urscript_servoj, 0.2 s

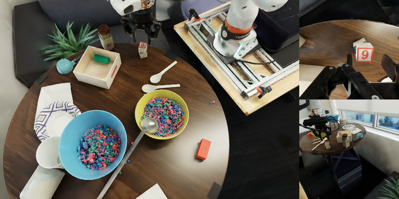R joints -5 -16 -5 -147 -1 133 -58, 424 -69 87, 1 0 -100, -76 65 0, 54. Camera 654 431 676, -21 -40 -89, -88 47 -1
servoj([-0.0814, -0.2713, -0.0830, -2.5649, -0.0229, 2.3281, -1.0210])
rq_move(100)

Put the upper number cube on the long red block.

servoj([-0.0802, -0.2056, -0.0859, -2.5914, -0.0159, 2.4136, -1.0259])
rq_move(99)
